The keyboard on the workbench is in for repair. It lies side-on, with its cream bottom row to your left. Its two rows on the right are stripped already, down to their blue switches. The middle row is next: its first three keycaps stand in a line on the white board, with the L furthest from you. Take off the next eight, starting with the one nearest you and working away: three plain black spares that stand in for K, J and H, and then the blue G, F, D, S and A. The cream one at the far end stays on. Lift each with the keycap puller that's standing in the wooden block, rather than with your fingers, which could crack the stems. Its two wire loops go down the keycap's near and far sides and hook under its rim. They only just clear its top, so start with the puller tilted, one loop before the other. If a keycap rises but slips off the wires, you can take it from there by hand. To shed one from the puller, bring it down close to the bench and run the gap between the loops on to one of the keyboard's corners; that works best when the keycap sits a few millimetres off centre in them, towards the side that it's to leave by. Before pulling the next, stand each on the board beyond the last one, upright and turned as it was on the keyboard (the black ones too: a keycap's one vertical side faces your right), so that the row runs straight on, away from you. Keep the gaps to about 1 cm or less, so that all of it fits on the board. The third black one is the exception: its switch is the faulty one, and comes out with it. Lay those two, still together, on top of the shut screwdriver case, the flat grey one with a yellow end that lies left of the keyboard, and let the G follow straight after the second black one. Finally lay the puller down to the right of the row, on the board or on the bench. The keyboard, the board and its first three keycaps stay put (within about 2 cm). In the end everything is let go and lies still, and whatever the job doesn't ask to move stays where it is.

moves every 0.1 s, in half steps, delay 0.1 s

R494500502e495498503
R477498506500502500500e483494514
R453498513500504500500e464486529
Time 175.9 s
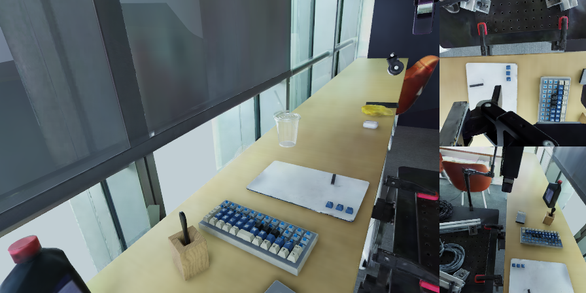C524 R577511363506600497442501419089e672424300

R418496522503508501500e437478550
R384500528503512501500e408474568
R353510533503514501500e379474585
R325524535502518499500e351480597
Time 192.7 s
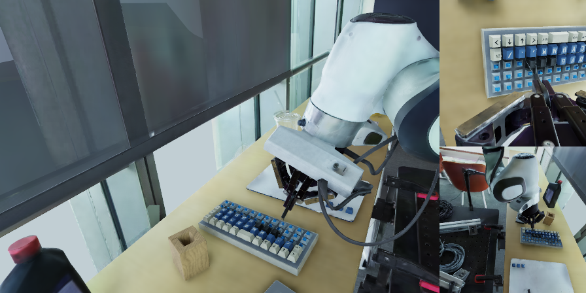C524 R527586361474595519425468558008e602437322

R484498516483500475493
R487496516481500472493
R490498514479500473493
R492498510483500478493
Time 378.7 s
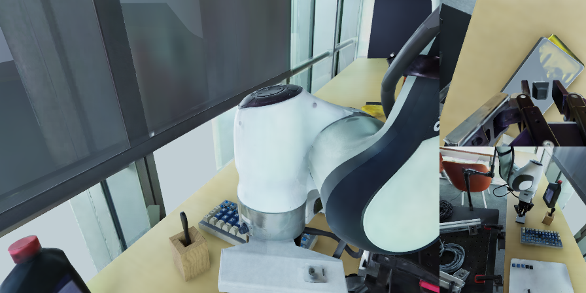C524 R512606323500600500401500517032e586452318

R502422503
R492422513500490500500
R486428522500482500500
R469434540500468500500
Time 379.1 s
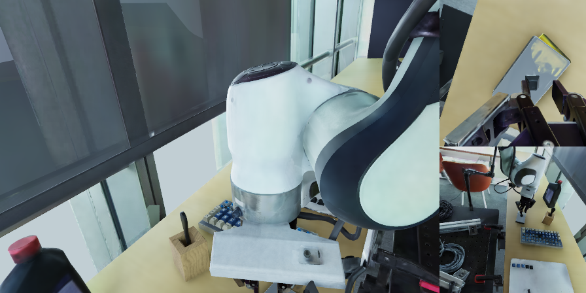C524 R510597323500600500401500515032e589449319

R452436557500456500500
R435434568500448500500
R426432570500444500500
R423432567500442500500
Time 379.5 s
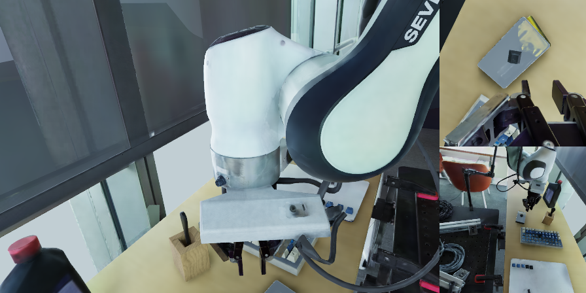C524 R503589330500600500400500497032e591447321

R420434564499440498500
R418440561497440499500
R414446561497440499500
R417464559497450499500
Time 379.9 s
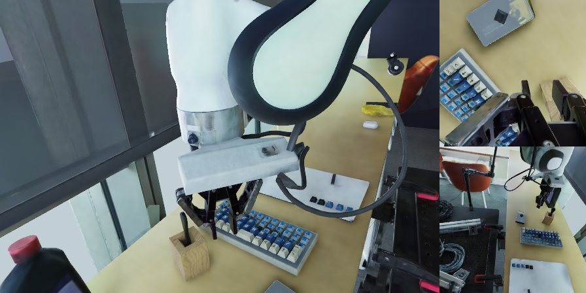C524 R492576341500600501406500466032e591448327

R424482555497460499500
R432496546497470499500
R443506537498476501500
R456508525498482501500
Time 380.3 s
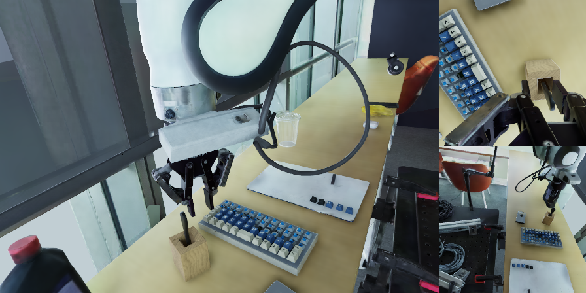C524 R484573348500600500412500453032e588452330

R462510519498486501500
R468510517499490498500
R471510518499492498500
R472510516498492501500
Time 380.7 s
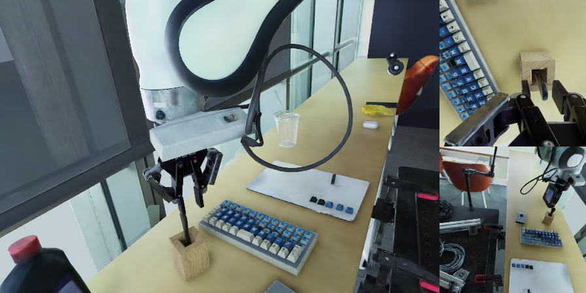C524 R479574351501600501414501450032e585456331

R474510518498492501500
R476510519498494501500
R476510519498494501500
R480508514498494501500
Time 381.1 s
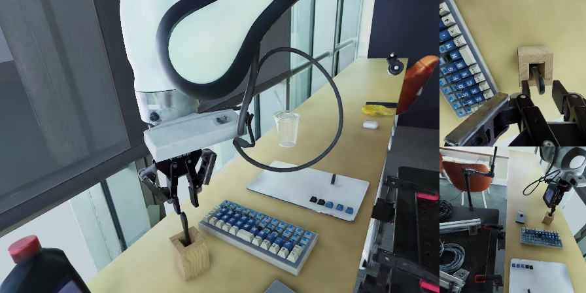C524 R477575352500600500414500450032e584459332

R484506509498494501500
R489504505499494498500
R491502504499494498500
R491502504498492501500
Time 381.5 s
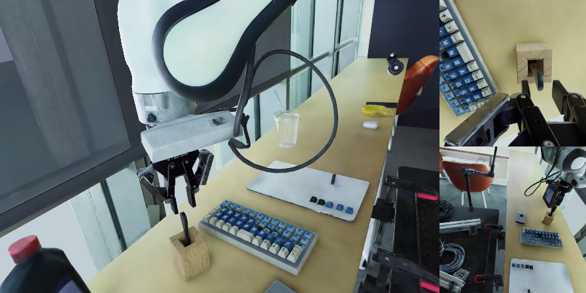C524 R476575353500600500414500450032e583461333

R492502503498492501500
R495502503
R497502502
hold
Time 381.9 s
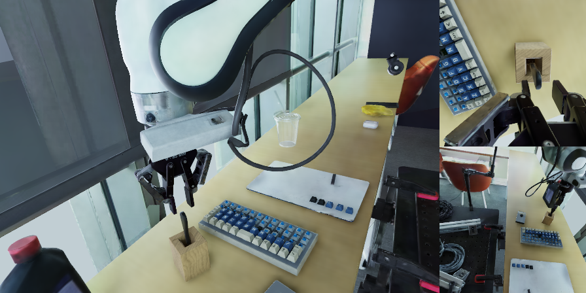C524 R475575354500600500415500447032e583461333

hold
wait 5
R502510499
R501522497
R501538497
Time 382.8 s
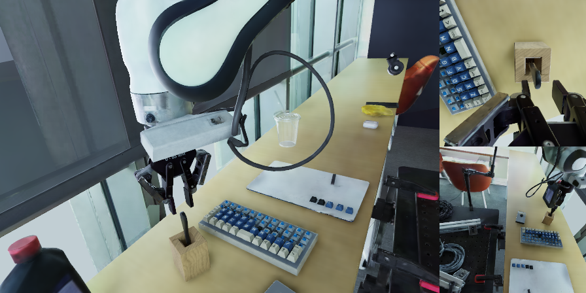C524 R475576354500600500415500447032e582462333

R501546497
R496546498
R490538500
R486532500
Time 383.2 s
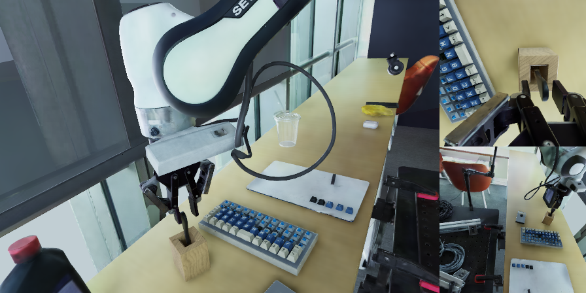C524 R477582353502600499416501446032e581464334

R486526500
R486524500502500506500
R487522502502500506500
R487522502502500506500
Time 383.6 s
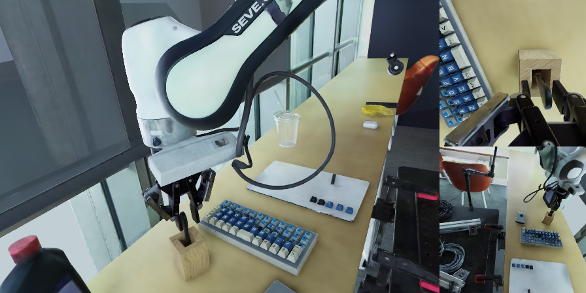C524 R477585353503600499416501446032e580466334

R487522502502500506500
R487516502503500505500
R487512502
R487506502502500506500
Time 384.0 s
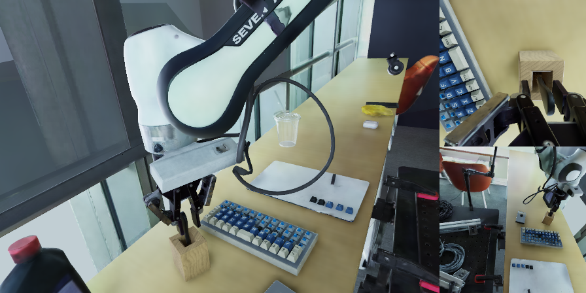C524 R477588353503600499416502446032e580467334

R486504500502500506500
R486504500502500506500
R490504500
R494504499
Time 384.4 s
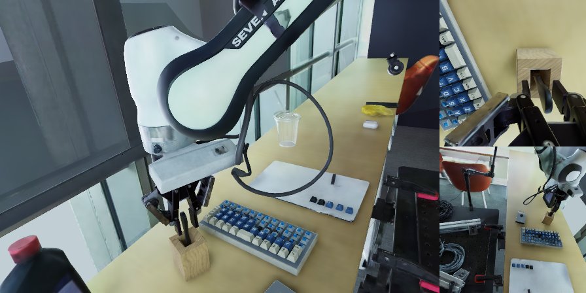C524 R475588353501600499416500446032e580468334

hold
hold
hold
hold
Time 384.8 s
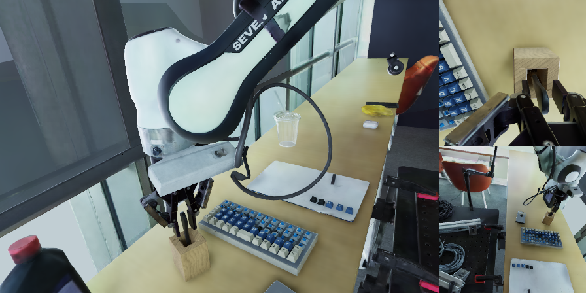C524 R475588353500600499416499446032e579468334

R502498503
R502498503
hold
hold
hold
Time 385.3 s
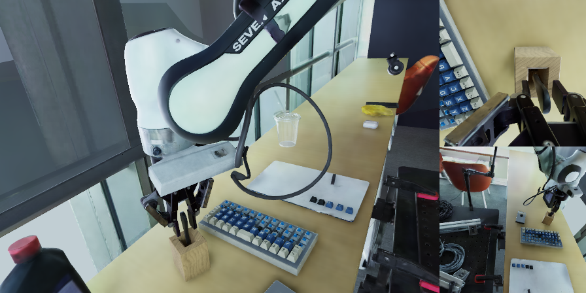C524 R475588353500600500416500446032e579468334

hold
R502498499500500500468
R502498499500500500468
R502498499500500500470
R502498499500500500480
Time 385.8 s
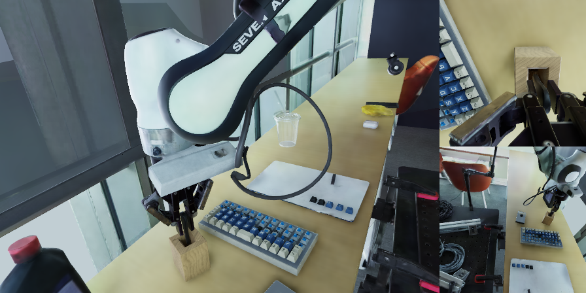C524 R475588353500600500416500446016e579468334

R502498499500500500489
R502498499500500500492
R502498499500500500492
R502498499500500500492
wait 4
R503488498
R507476495
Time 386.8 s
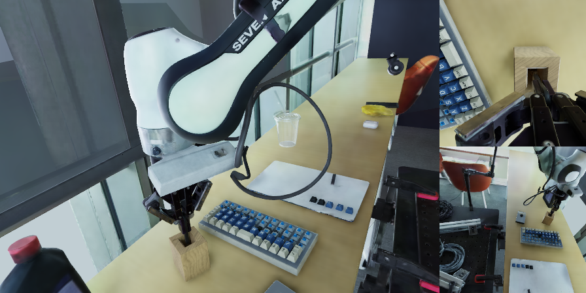C524 R475588353500600500416500446008e579468334

R507462495
R511452495
R514444495
R517438496
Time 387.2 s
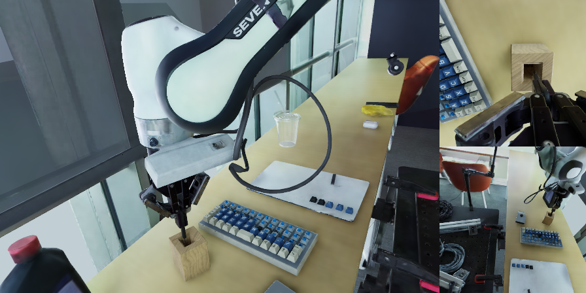C524 R474583353498600501416499445008e580466333

R517428496
R518418495498502494492
R518410495497502495492
R519406492497502495492
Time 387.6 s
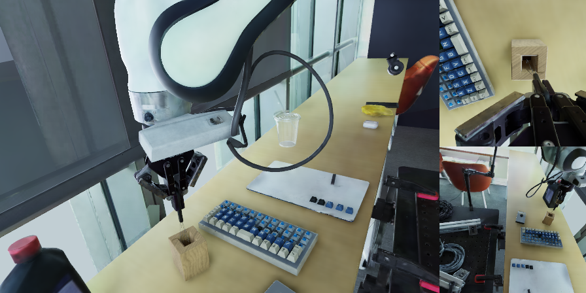C524 R473571354498600502416499445008e584459332

R537430501497518499492
R554456509495532503493
R573490518496544508492
R579510524496548512492
